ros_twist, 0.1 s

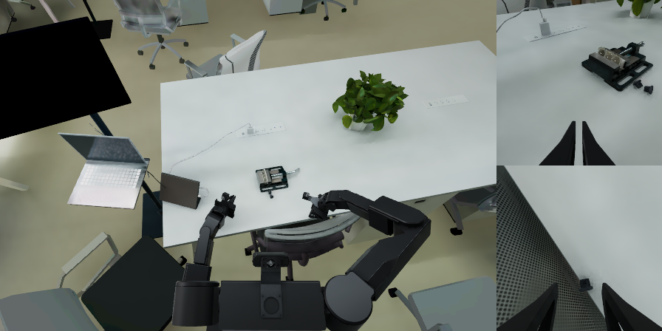R 431 -238 59, 7 36 -93, 92 -38 -8, 43. L 499 137 79, 84 -45 -31, -47 -88 1, 6. Camera -82 46 1257, 55 1 -84, 0 -100 -1

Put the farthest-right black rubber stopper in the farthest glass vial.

right_twist: {linear: {x: -0.005, y: -0.005, z: -0.009}, angular: {x: 0.16, y: 0.03, z: 0.19}}
right_gripper: {position: 0.044}
left_twist: {linear: {x: 0.034, y: -0.044, z: 0.005}, angular: {x: -0.02, y: -0.05, z: -0.25}}
left_gripper: {position: 0.007}
